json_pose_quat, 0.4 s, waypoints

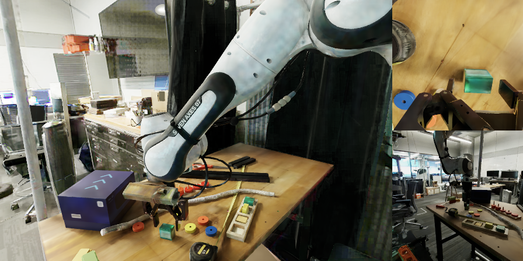R 557 173 40, -2 0 -100, 88 48 -2, 63. Camera 93 461 471, 71 -65 -25, -68 -73 -5
{"arm": {"position": [0.557, 0.173, 0.040], "rotation": [0.010, -0.509, -0.861, 0.007], "gripper": 0.063}}

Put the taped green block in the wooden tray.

{"arm": {"position": [0.559, 0.175, 0.034], "rotation": [0.003, -0.516, -0.857, 0.002]}}
